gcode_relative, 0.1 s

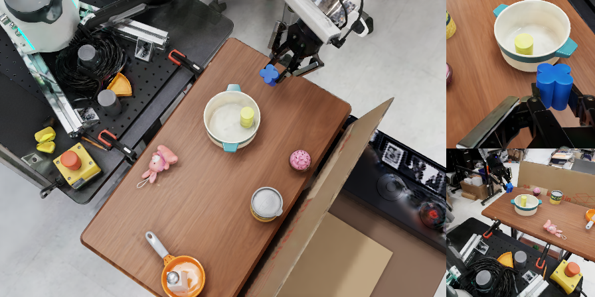R 521 204 91, -16 -71 -69, -97 25 -3, 35. Camera 733 -250 1041, -19 24 -95, 78 62 0

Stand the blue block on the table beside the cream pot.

G91 G1 X-0.7 Y-1.3 Z-9.2 A-3.2 B1.0 C0.0 S0.0
